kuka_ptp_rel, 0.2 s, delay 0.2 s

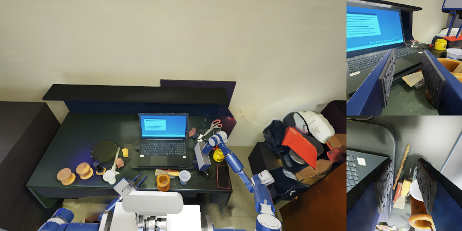R joints -38 71 48 -78 53 98 116, 482 -188 139, 7 21 -98, -98 -18 -11, 28. L joints -56 -79 124 -110 18 -14 -6, 391 142 140, 79 -62 0, -62 -79 -1, 31. Camera -116 -52 1245, 68 2 -73, 3 -100 1

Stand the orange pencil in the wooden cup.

R: PTP_REL {A1 -2.59, A2 1.63, A3 -0.17, A4 3.38, A5 -1.89, A6 -3.68, A7 0.45}
R: GRIP(18.7)
L: GRIP(31.6)
